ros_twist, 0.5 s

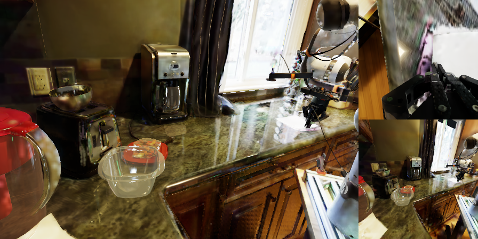R 536 41 16, -17 21 -96, 74 67 2, 9. Camera -595 344 409, 87 30 -38, 35 -94 5

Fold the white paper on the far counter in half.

twist: {linear: {x: 0.003, y: 0.004, z: 0.033}, angular: {x: 0.00, y: 0.00, z: 0.00}}
gripper: {position: 0.000}
